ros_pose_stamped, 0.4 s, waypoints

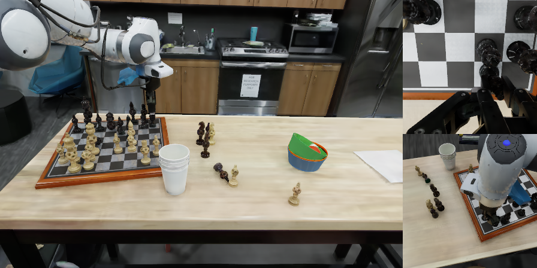R 746 -110 65, 0 0 -100, 92 39 0, 21. Camera -66 -458 481, 85 16 -49, 20 -98 3
pose: {position: {x: 0.7458, y: -0.1096, z: 0.0646}, orientation: {x: -0.553, y: -0.833, z: 0.000, w: 0.003}}
gripper: {position: 0.0210}

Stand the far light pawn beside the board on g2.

pose: {position: {x: 0.7386, y: -0.1185, z: 0.1291}, orientation: {x: -0.554, y: -0.832, z: -0.001, w: 0.000}}
gripper: {position: 0.0355}
